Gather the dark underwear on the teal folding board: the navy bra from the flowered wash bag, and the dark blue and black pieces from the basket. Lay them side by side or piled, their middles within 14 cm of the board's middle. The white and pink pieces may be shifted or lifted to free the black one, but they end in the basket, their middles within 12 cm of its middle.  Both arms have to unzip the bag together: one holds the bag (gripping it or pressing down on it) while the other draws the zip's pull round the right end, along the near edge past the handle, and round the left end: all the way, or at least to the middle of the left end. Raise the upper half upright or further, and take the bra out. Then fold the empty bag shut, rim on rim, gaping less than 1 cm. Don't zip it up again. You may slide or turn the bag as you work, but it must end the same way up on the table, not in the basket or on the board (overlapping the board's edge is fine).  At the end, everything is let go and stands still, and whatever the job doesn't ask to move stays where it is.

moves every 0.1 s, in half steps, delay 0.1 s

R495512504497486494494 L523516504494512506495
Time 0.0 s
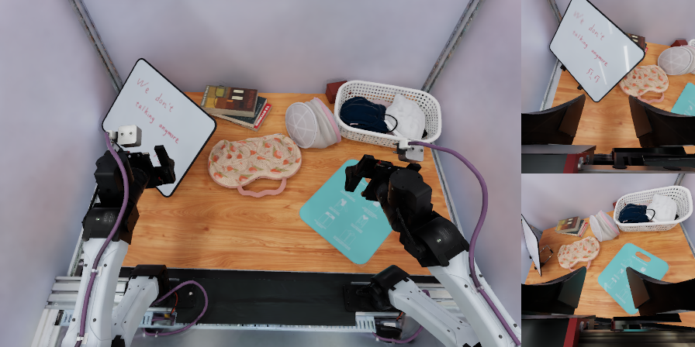C560 R563673354494536593595530494085 L434676364502540592599488503085

R490522508494470487494 L545532506488526512495
R487532511492458482491 L565546508483538518493
R480534514493448477495 L569554508480542523500
R468532511493440477492 L570554507481544524493
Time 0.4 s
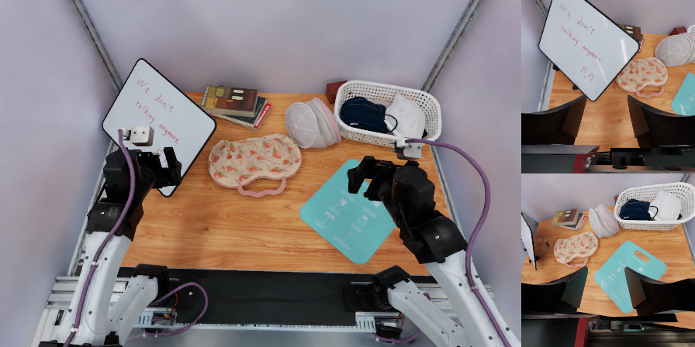C560 R564677355489541591597525500077 L441681365510545589599492493078

R462526510494436478495 L573550506483546525495
R462524510496434479491 L573546506484548523492
R464520509499434478494 L573544506484548523495
R467518509500434479491 L573538506487548522492
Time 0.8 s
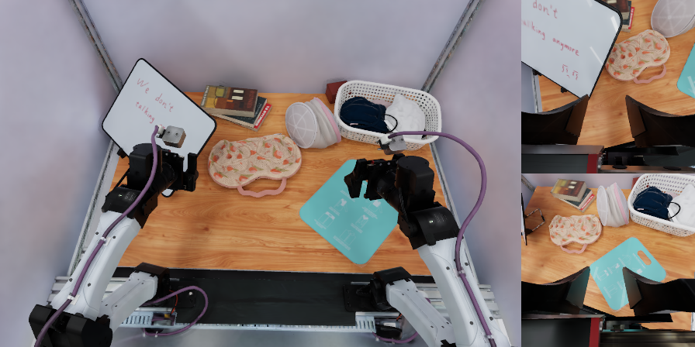C560 R561685357472551582596516522068 L452692366522559578596500472070

R468514507500434479494 L575530507488550521495
R471508506502436480491 L577522511491550520493
R473502507502436480495 L578514513492550518500
R473498507504438481492 L578516513492550518493
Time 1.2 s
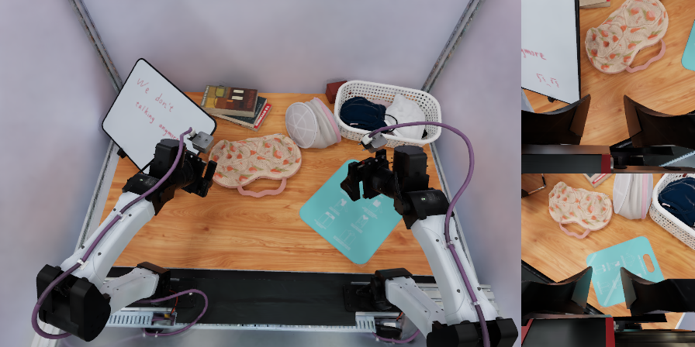C560 R558693358457561567588510546058 L463702366531571564587506451062

R475500506504438481494 L577520511490550517495
R476506505502438480491 L577522511490550517492
R479510504501438482494 L578524509488550516495
R481510505499440481491 L578524509488552516492
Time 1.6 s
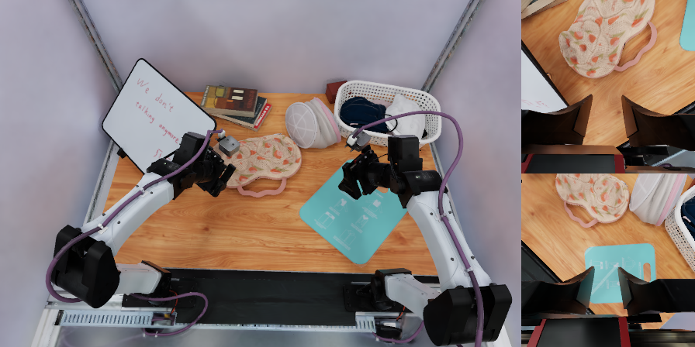C560 R555698359448568551573505568049 L474710367536579549573509432054

R482510503498440483494 L578524509486552515495
R480512502498440483491 L578526506486552515493
R479512500497440485495 L577526503484550516500
R482502494499454490500 L555514497489538510500
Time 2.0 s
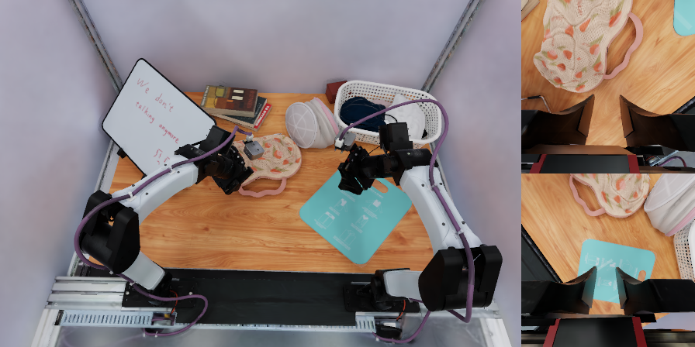C560 R555703361445576534554501584039 L485717368537587533555508417046

R479500492498456492495 L550512497488536509495
R480498491499460495495 L542508495489534507495
R480498495497460494500 L548508501489534507500
R482498494498470496500 L538506494491526504500
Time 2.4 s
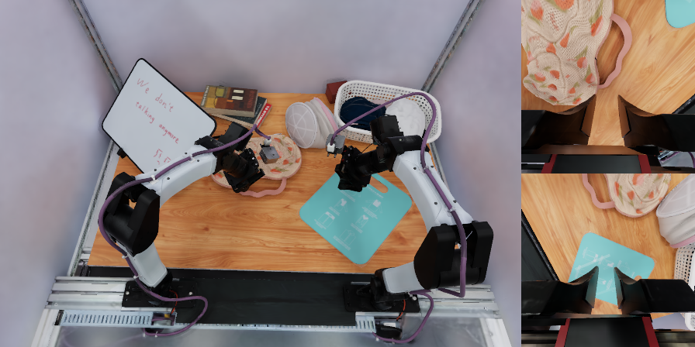C560 R554706361445581522538500593033 L491722369535591522542506409041

R483496493497474498494 L531506490491524504495
R486492492498476499494 L528498491491522504495
R487492495498478499500 L533496496494522503500
R489494496498480499500 L531498495492520502500
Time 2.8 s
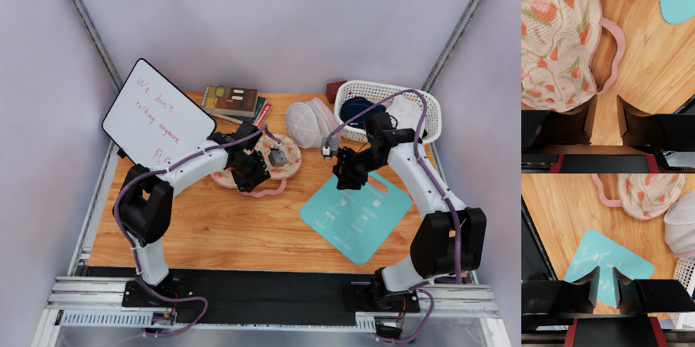C560 R553708361445583514527501596028 L495725369533593516533504406036

R490494494497482498500 L525500489492518502500
R490492494498482496500 L524498491492516502500
R489490496498484496500 L525498494493516500500
R491492495498484496500 L525496494493516500500
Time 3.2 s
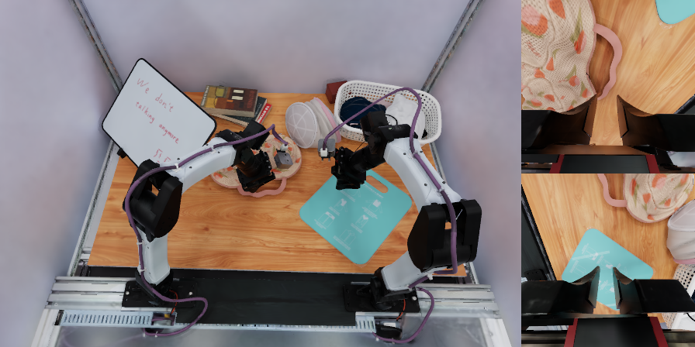C560 R552709361446584509520502598028 L498727369531594511527503404036

R494490494498488499500 L518494492494514499500
R497490494498492499500 L514490492495510497500
R497488494 L511488490496508495500
R497486494 L512486491498508496500
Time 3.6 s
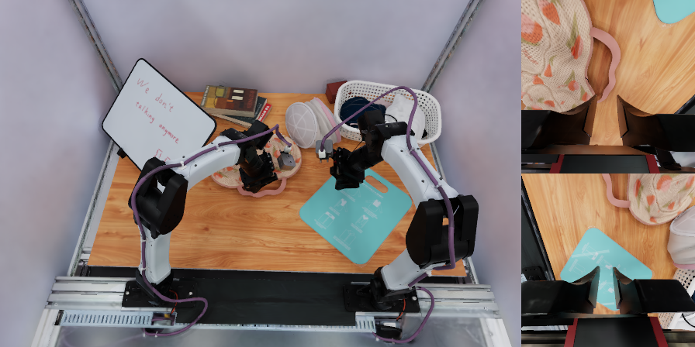C560 R552710361447584507516503599028 L499728369530595509524501403036

R496486495 L512486491498508496500
R496488495 L511486493498506496500
R496494495 L511488493498506496500
R498498496 L507490495
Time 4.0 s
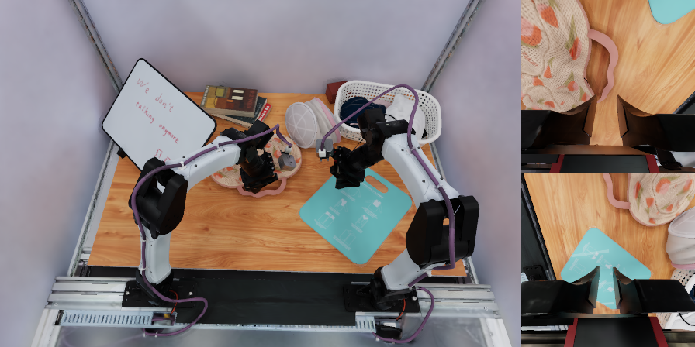C560 R552708361447584506515502599028 L499727368531595508522501403036

L504496498
hold
hold
hold
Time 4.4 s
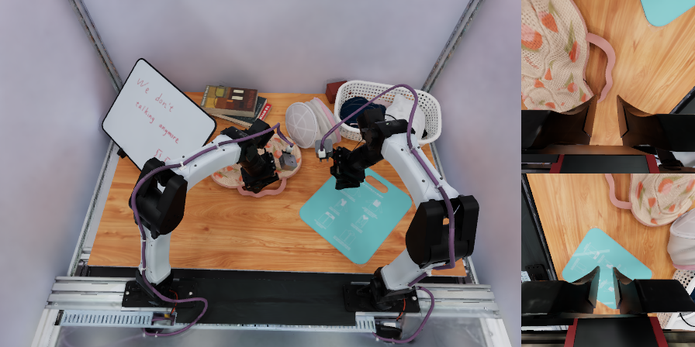C560 R552708360447585505514503599028 L500726368532595506521500402036

hold
L509522501
L516540500
L516542500
L514552499
L508552498
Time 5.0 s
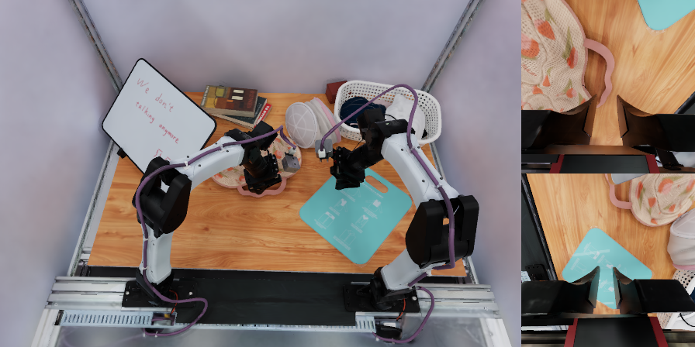C560 R552708360447585505514503599028 L503729368532594506519500402036

L505552499
L503544499
L502540501
L500536500
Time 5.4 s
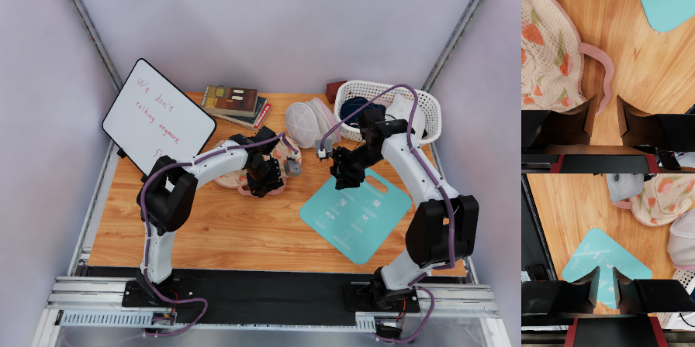C560 R552708360447585505514503599028 L504734368532594506518500402036

L498536499
L496538495
L496538495
L496536495
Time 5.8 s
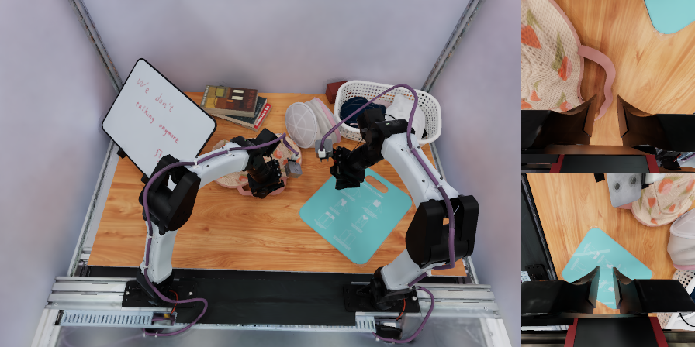C560 R552708360447585505514503599028 L505736368533594506518500402036

L496530495499496502464
L493526496499496502464
L493522496499496502477
L493518496499496502490
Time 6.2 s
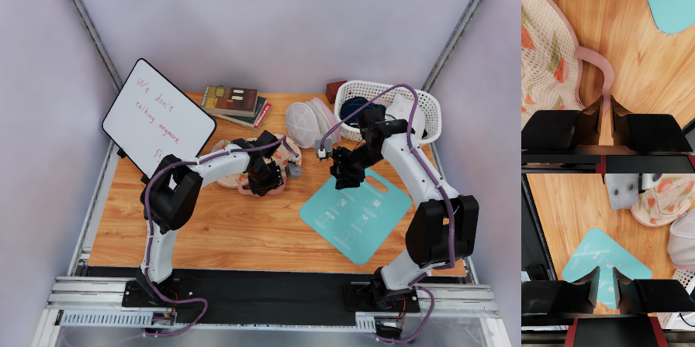C560 R552708361447585505514503599028 L505738368533594506518500402010

L493518496499496502490
L493518496499496502490
L495516497
L496510500
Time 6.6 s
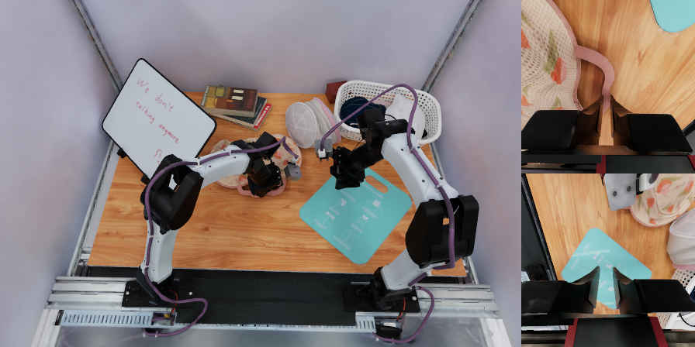C560 R552708361447584505514503599028 L505739368533594506519500402010

L497506501
L497504501
L497502501
hold
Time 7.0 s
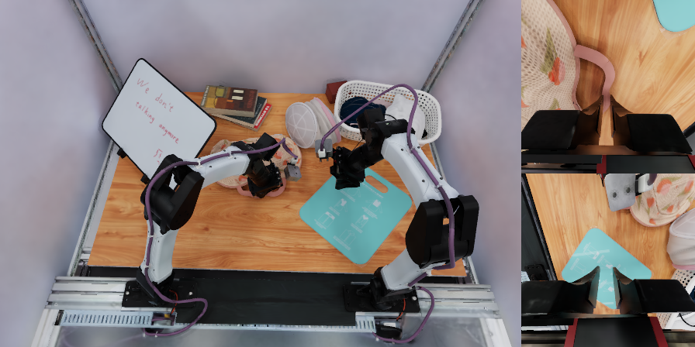C560 R552708361447584505514503599028 L505740368533594506520500402010

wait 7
L478500478499504502491
L459498455499508502491
L442496433499514502491
L428494418495516504491
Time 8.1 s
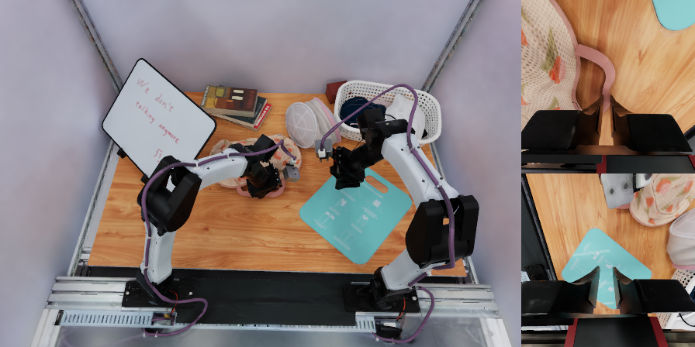C560 R552708361447584505514503599028 L503740366534594509519502402010

L426494413494520506491
L430492410495522504491
L435492409495524501491
L438490408495524501491
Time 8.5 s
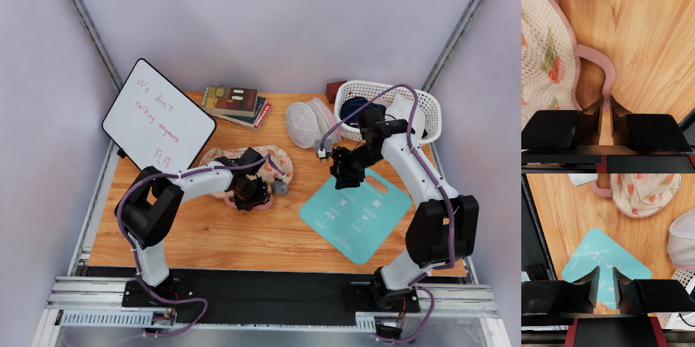C560 R552708361447584505514503599028 L493740354533594506513502401010

L444490407495524501491
L449490405496526500491
L453488403496526500491
L458488399496528500491
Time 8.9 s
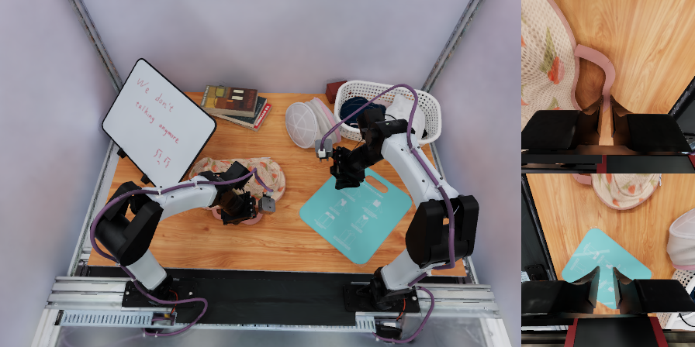C560 R552708361447584505514503599028 L484740343532595504506502400010

L465488398496528500491
L469488398497528498491
L475488404497528498491
L481488414497526498491
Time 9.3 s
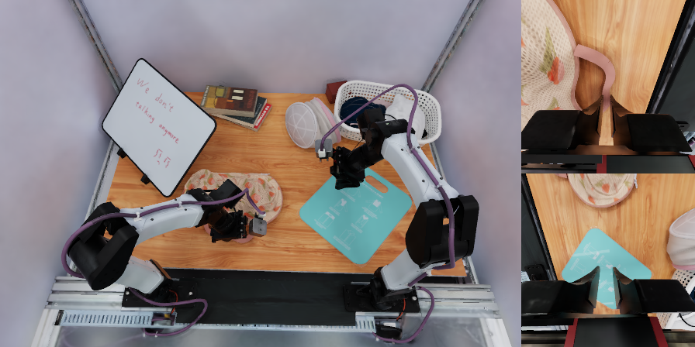C560 R552708361447584505514503599028 L478740328532595500496501400010

L487488427497522498491
L492490451497516498491
L493492457497512498491
L493492461497510498491
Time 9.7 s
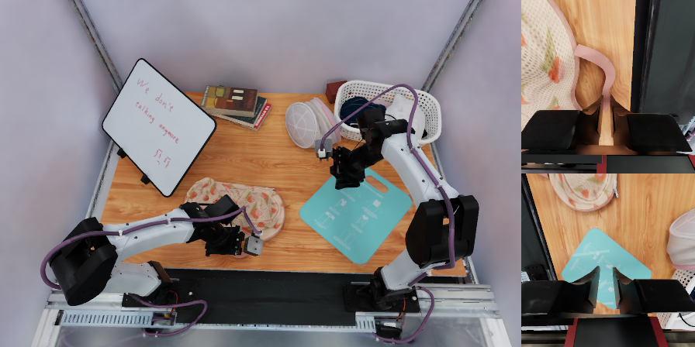C560 R552708361447584505514503599028 L476739319532595497486501401010

L494492459497510498491
L493490464497508498491
L495490469497506498491
L495492469497506498491
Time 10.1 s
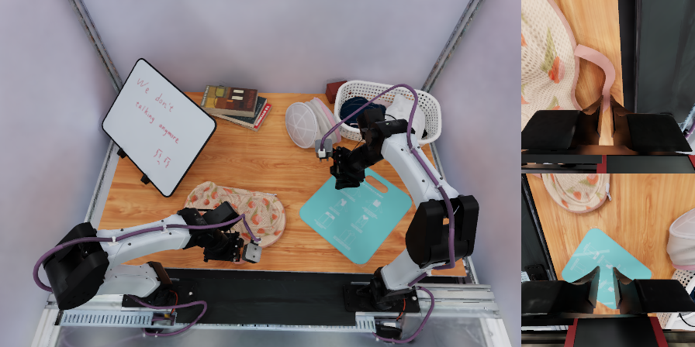C560 R552708361447584505514503599028 L476739315532595496483501402010

L495492469496508500491
L493494468496508500491
L495492476497506498491
L495492481
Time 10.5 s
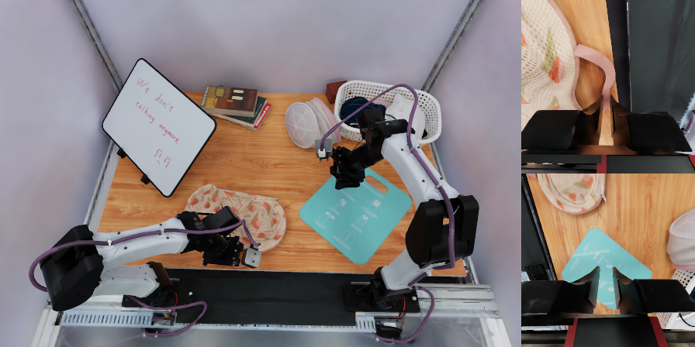C560 R552708361447584505514503599028 L475739312532595495481501402010

L496492486
L495494488
L495494488
L495494488
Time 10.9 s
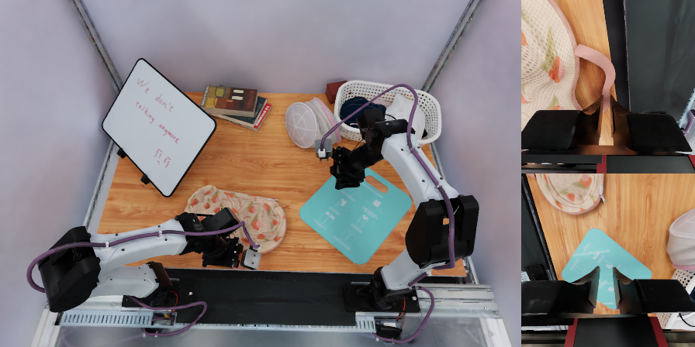C560 R552708361447584505514503599028 L475739311532595495481501402010

L497494489
L499496490
L500498493
L500500496
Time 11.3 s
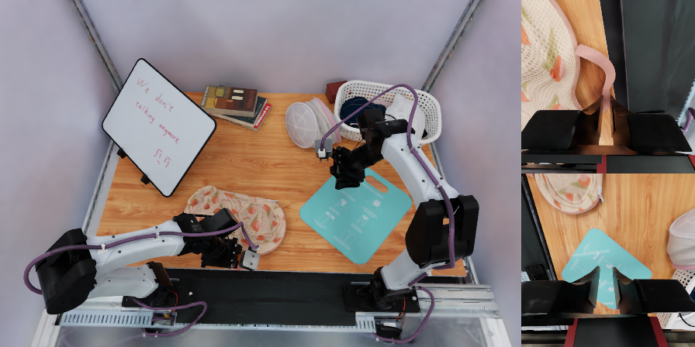C560 R552708361447584505514503599028 L475738310532595494480501402010

hold
hold
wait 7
L503498502500500500521
L503498502500500500521
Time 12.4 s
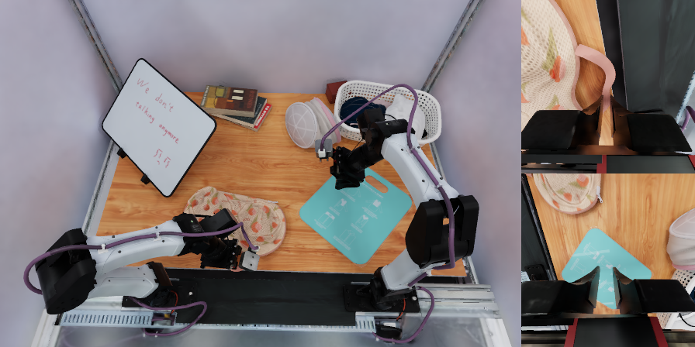C560 R552708361447584505514503599028 L474738310532595493479500402010

L503498502500500500519
L502498504
L501500505
L501500505
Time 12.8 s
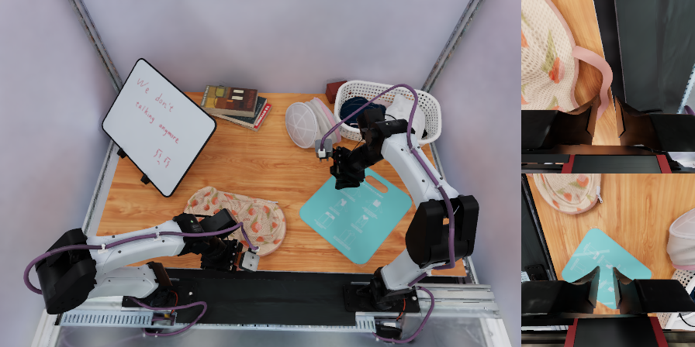C560 R552708361447584505514503599028 L474738309532594492479499402029

L501498505
L501478505499484502500
L501458505495468504500
L501440505490454506500
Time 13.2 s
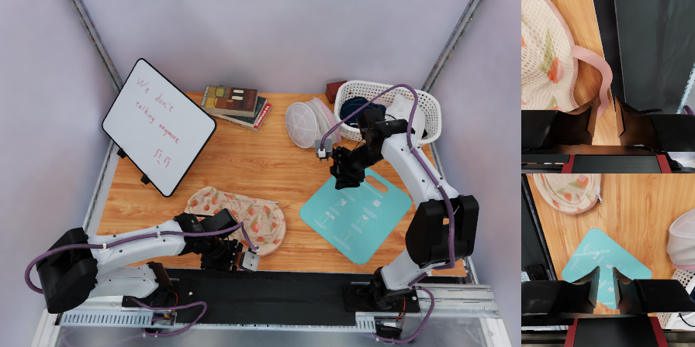C560 R552708361447584505514503599028 L475738309532594491481498402029

L499432506489446507500
L493436505485442510500
L486440504484440511500
L485452510484438511500
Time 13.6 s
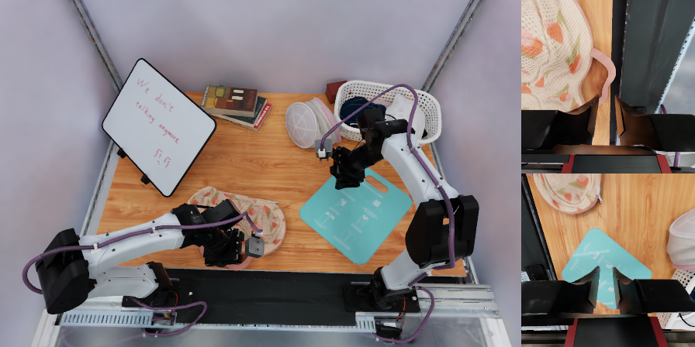C560 R552708361447584505514503599028 L477728310532594493501492400029

L487460518483436513500
L489474526483436513495
L493484535483438513495
R481510501501488503500 L495494544483438513493
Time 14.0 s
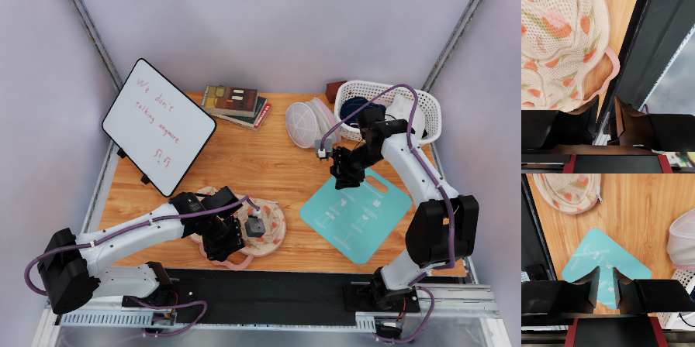C560 R552708361447584505514503599028 L478722314530595494529485405027

R464520502501476505500 L499496548484440511500
R447530504502464508500 L503498555487440511493
R439532506506458510500 L504500556487442511495
R438528507507456511500 L504500556488442509493
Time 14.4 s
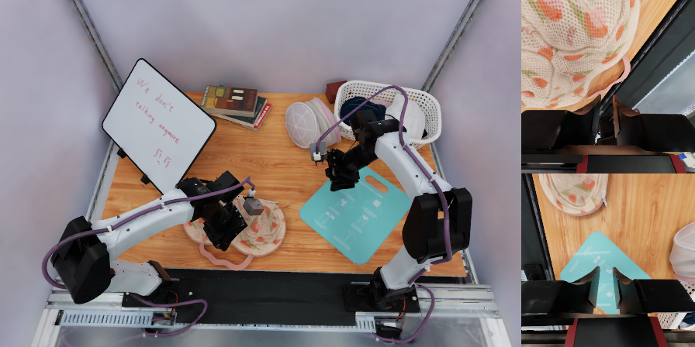C560 R547712360445583498505505600028 L479722321527596494554480418020

R438524510509456512500 L505500559488442509500
R437522509511456513500 L505500559488440509494
R438524507509456512500 L507500560488440509500
R438526503509456512500 L505500559488440509495
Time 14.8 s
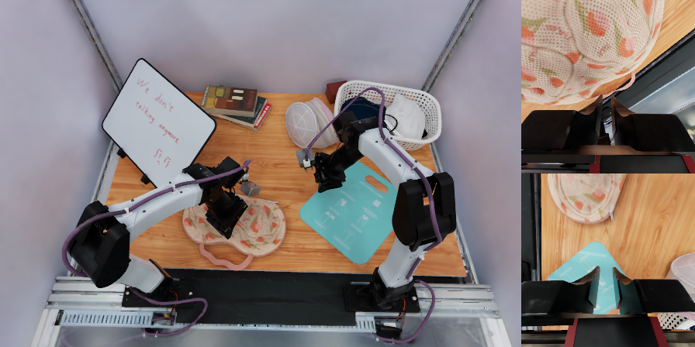C560 R538717361442581487482503598028 L480723331524597493576477440012

R437526505506454513500 L503502558487440511500
R439528501506454513500 L503500558487440511500
R440528500505454512500 L503500558487440511500
R442528492503454511500 L503502555486440512492
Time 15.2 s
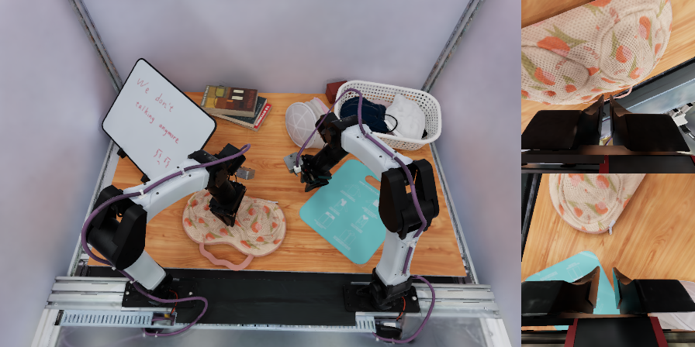C560 R530722364441578479464498593028 L482724340523597493589476460008

R443524490501454510500 L501502554484440511492
R450524487500454512500 L497504537489454510500
R456526484498456511500 L492508521493470508500
R474518480498468508500 L490504506496484507500
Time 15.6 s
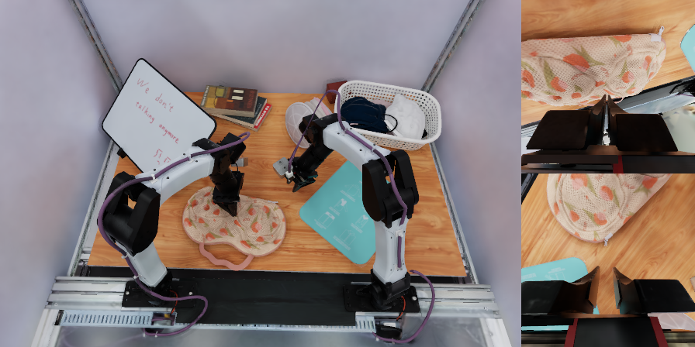C560 R521726366443576469445493583028 L484725347522597492596477484000

R481518477495478504500 L492512502499490506500
R485516478496486502500 L489520503499492506500
R484518479495490501500 L489526503499492506500
R485518482495494501500 L489528503500494504500
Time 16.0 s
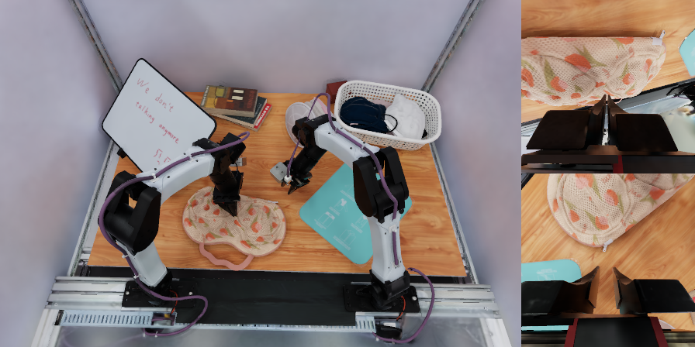C560 R518730364445575463437491577028 L484726348522597492597477487000

R489518484496496500500 L488530500499494506500
R492518486 L488528500499494506500
R495522485 L488528500500494504500
R497528482494498499500 L488528500500494504500
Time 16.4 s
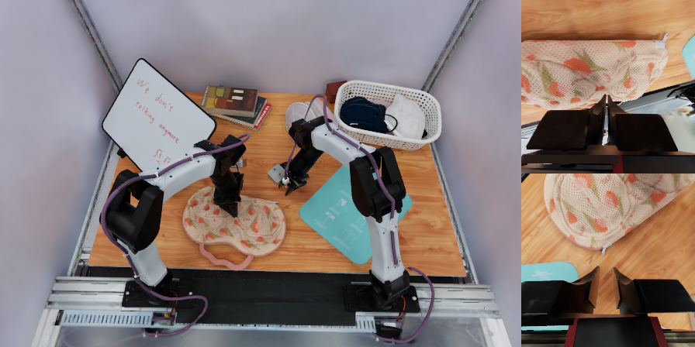C560 R516731365445575463436490576028 L484728348522597492597477487000

R499532478492498498500 L487528499499494506500
R501530475490498497500 L487522502500494504500
R503524476490498497500 L487520502500494504500
R503518476490498497500 L487520502500494504500
